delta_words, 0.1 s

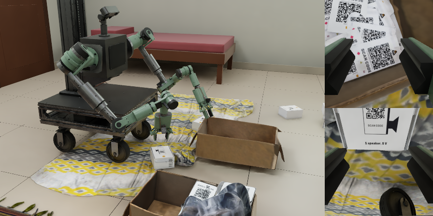R -9 826 1726, -8 94 34, -97 0 -24, 60. L 304 745 1889, 37 84 -39, -61 -10 -79, 46. Camera 987, 0 34 94, 100 0 0

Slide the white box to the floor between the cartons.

R open 2 L right 67 down 8 near 11 tipaway 2 ccw 4 tipright 5 open 1
